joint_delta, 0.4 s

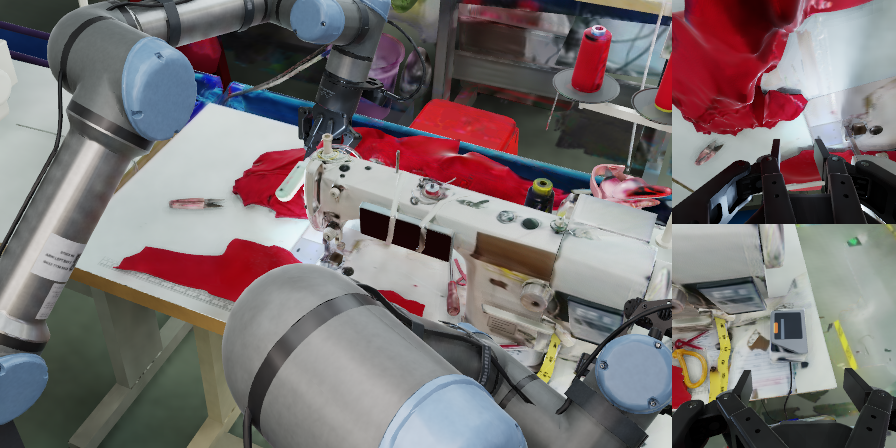R joints -95 -105 -122 -7 101 -16, 604 -437 156, 60 14 -79, 24 -97 0, 87. L joints -84 -138 -53 -104 92 2, 684 245 108, -43 -1 -90, 3 -100 0, 35. Camera -138 -634 1032, 53 53 -66, 71 -70 0

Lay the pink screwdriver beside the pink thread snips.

R500500500500500500501 L460426609465369252501
